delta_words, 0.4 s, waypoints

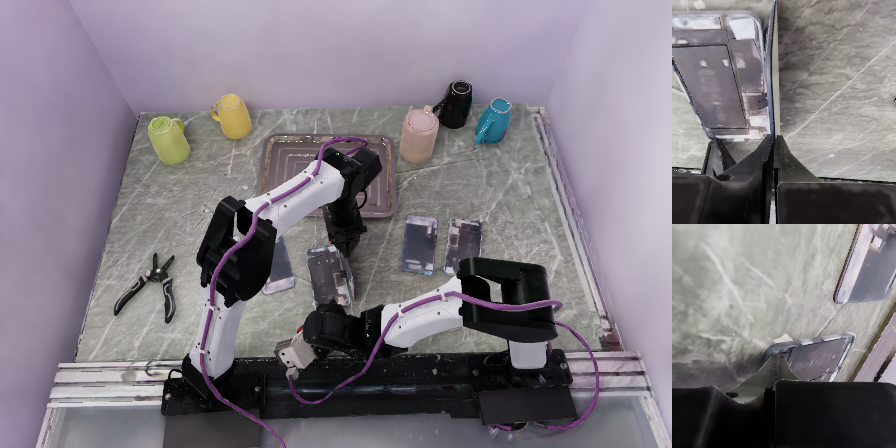R -50 945 339, -55 71 45, -43 -70 57, 0. L 8 887 454, 1 100 2, 98 -2 20, 2. Camera 965, -1 86 51, 100 2 0

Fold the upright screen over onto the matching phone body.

R right 1 down 2 near 1 tipright 1 L left 2 up 17 away 5 tipaway 4 cw 1 tipright 11 close 2
